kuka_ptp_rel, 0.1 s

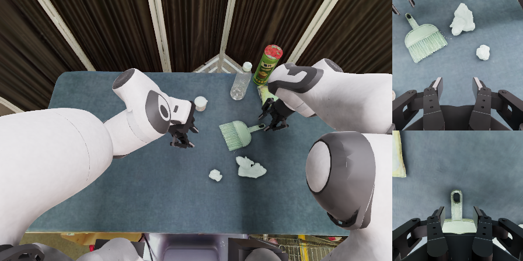R joints 1 28 -9 -118 29 130 -7, 537 -270 51, -15 32 -93, -92 -38 2, 44. L joints -23 1 4 -143 -48 138 75, 416 22 150, -10 -50 -86, -98 19 0, 46. Camera 160 -1 851, 37 1 -93, 7 -100 1

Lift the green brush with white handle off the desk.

R: PTP_REL {A1 -0.10, A2 0.46, A3 0.13, A4 0.12, A5 0.17, A6 0.32, A7 -0.20}
L: GRIP(46.0)
